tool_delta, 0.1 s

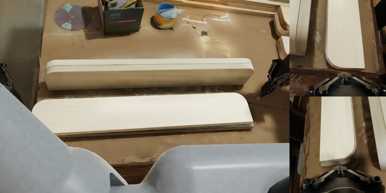R 443 677 390, -39 82 -41, -11 40 91, 0. L -211 682 314, 46 85 -26, 11 -34 -93, 0. Camera 741, 13 87 47, 99 -15 0

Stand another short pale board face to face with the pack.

R498497504500499500500 L499504501499499499500
